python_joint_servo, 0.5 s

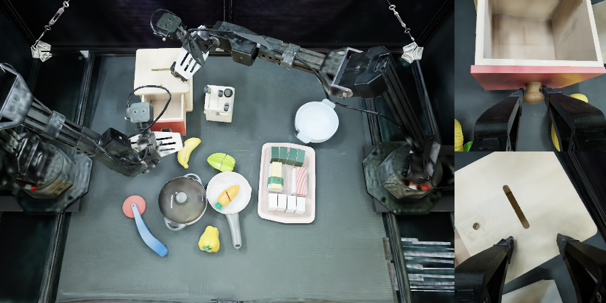R joints -27 42 -36 2 48 -2, 287 133 122, 23 54 -81, 91 -41 -1, 48. L joints -9 5 46 60 56 -150, 112 174 54, 71 -11 -70, 5 -98 21, 21. Camera -303 7 900, 40 -1 -92, 0 -100 1
right.servo_j([-0.470, 0.725, -0.623, 0.043, 0.829, -0.038])
right.gripper.move(0.048)
left.servo_j([-0.152, 0.092, 0.810, 1.044, 0.979, -2.613])
left.gripper.move(0.021)

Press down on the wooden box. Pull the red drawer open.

right.servo_j([-0.469, 0.744, -0.642, 0.039, 0.858, -0.041])
right.gripper.move(0.047)
left.servo_j([-0.185, 0.099, 0.801, 1.023, 1.001, -2.618])
left.gripper.move(0.010)
